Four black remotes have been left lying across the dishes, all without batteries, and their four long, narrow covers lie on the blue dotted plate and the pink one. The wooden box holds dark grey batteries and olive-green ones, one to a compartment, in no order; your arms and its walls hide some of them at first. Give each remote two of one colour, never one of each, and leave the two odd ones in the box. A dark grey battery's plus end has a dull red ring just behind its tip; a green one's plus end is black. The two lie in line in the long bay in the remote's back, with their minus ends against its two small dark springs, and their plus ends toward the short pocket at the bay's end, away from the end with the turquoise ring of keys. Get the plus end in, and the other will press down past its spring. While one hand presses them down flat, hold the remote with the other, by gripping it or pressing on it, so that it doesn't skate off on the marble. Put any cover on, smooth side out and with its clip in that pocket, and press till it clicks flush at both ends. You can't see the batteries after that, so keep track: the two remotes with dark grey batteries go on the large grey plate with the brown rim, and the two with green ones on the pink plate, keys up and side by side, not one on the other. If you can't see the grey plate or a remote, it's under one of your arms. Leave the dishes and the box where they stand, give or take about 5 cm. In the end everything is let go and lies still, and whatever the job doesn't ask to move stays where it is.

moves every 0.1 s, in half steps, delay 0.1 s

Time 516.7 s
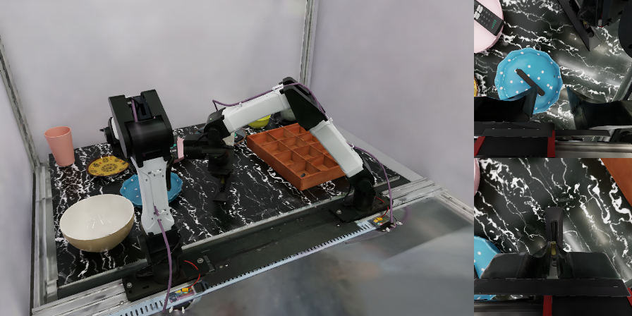C530 R488665504509572569599500487009 L444655482547570553575500433065

R510486500507498497491
R509486498506500498491
R507486499
R506488501
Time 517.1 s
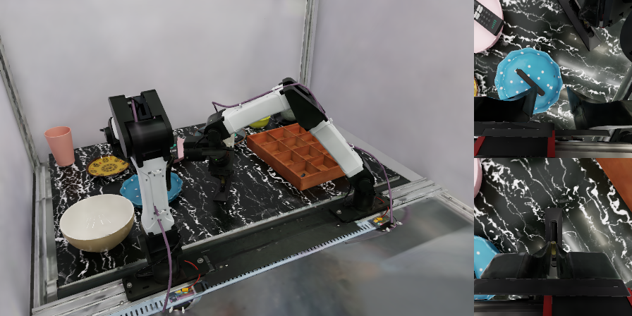C530 R489664504510570571599499487009 L444655482547570553575500433065

R504490502
R501490502
R498492501
R497492500
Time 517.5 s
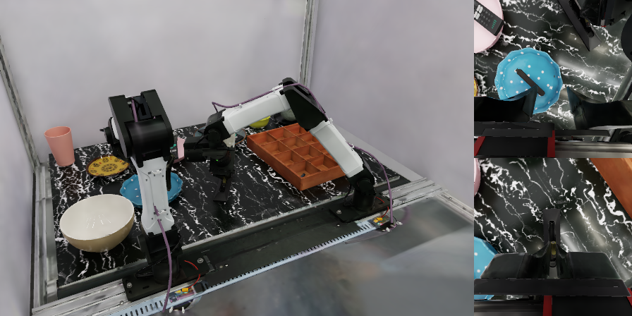C530 R490664504511569571599498487009 L444655482547570553575500433065

R496492501
R496492501
R496492501
R496492501
R496492501
R497492500
R497494500
hold
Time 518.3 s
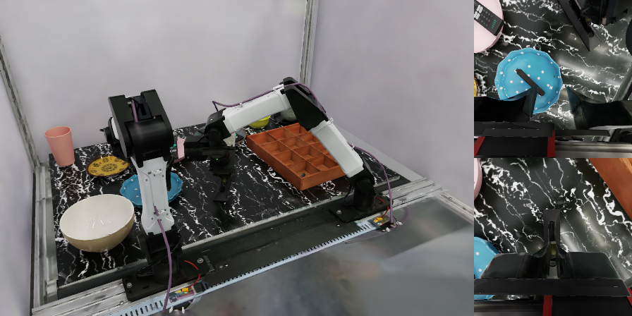C530 R490663504510569571599499487009 L444655482547570553575500433065

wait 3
R499506498
R497510497
R497514497
R497518497
R497522497
R497526497
R498524494
R499524493
R500524487
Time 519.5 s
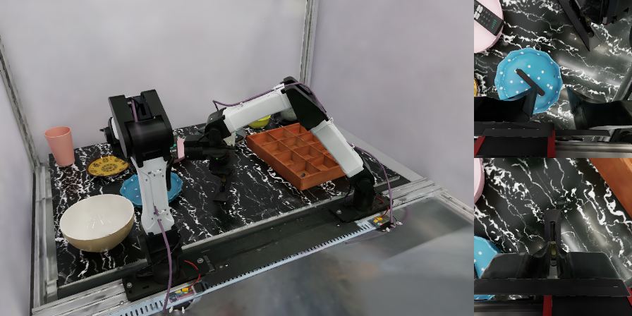C530 R489663504510569571599500487009 L444655482547570553575500433065

R498524481
R498524476
R497524471
R500524477
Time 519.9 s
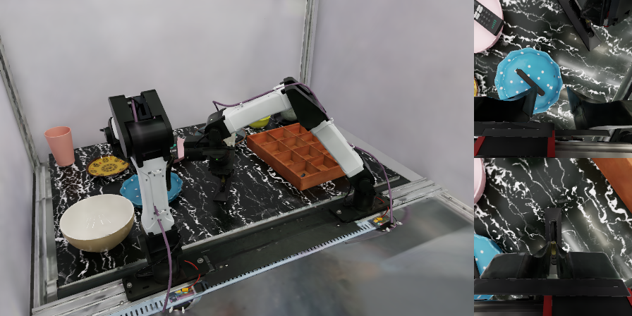C530 R489663502509569572599502487009 L444655482547570553575500433065

R503524485499498493491
R502524490499498493491
R502524493499498493491
R502524493499498493491
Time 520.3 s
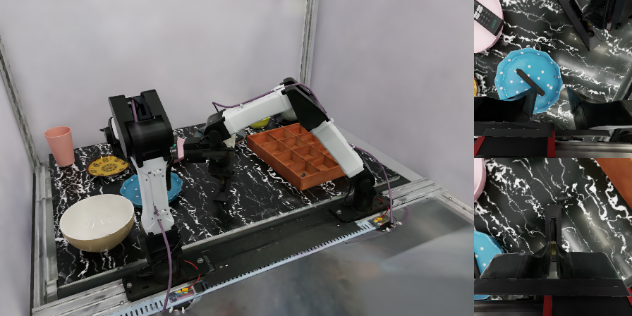C530 R489663501508569572599501487009 L444655482547570553575500433065

R501524492498498494491
R502524493498498494491
R502522493
R502518496
R500510497
R500508497
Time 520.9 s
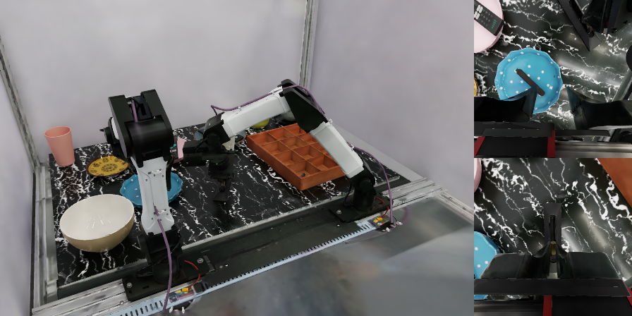C530 R489665501509569572599500487009 L444655482547570553575500433065

R500508497
R500508497
R500508497
R500508497
R500508497
R500506497
R500506497
R500506497
R500506497
R501508504499502498491
R502508512500504500491
R503508513
R500496516
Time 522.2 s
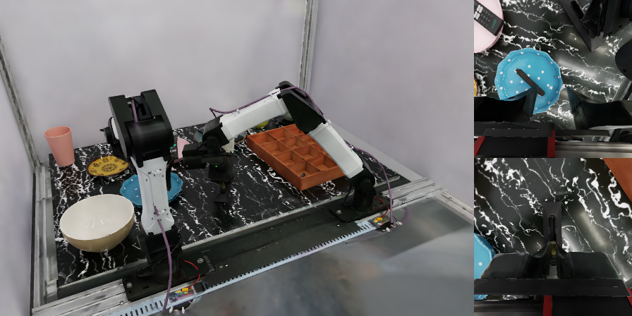C530 R489668500511569571599497487009 L444655482547570553575500433065

R499498514
R499498511
R500496513
R499496508
R500496503501502502491
R497496500
R496498498501500502491
R494498499
R494496499
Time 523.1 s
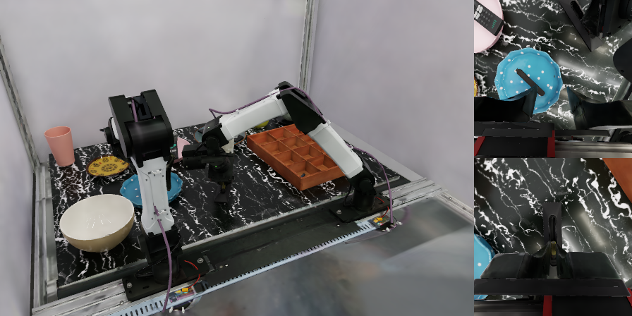C530 R489668500511569571599497488009 L444655482547570553575500433065

R494496499
R494498499
R494498499
R496498501
R497498500
R497498500
R497498500
R497498500
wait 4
R497492500501500504491
R496488498
R497488500
R497488500
